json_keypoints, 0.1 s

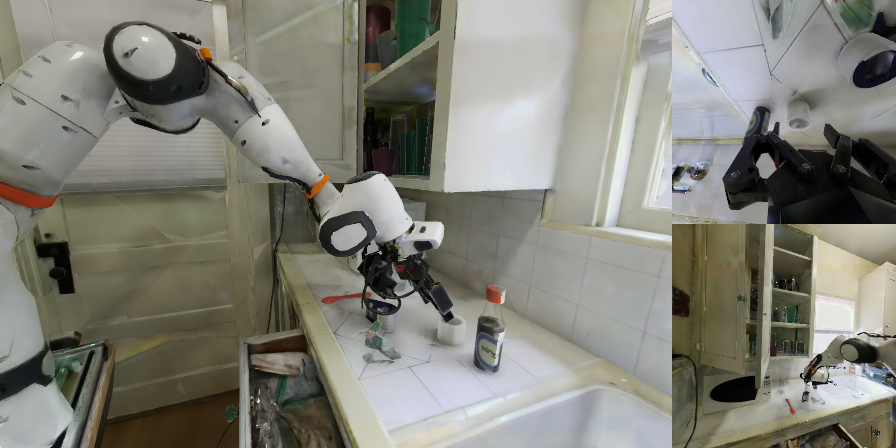R 716 -245 84, 48 -22 -85, 42 91 -1, 79. Camera 209 -572 390, 56 80 -20, 82 -57 0
{"arm": {"points": [658.3, -217.9, 186.0, 694.9, -289.7, 84.3, 736.2, -199.9, 83.8]}}

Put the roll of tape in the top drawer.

{"arm": {"points": [684.8, -229.7, 149.4, 721.9, -300.6, 47.1, 762.7, -209.8, 47.4]}}
